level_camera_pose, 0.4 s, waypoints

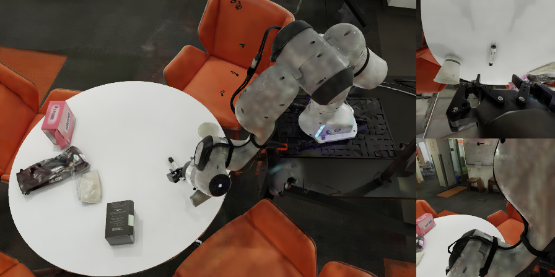R -101 1141 629, -39 71 58, -83 0 -56, 88. Camera 1254, 0 84 55, 100 0 0
R475785407461571558417500444088

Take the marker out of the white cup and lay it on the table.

R476784407461572558417500445088
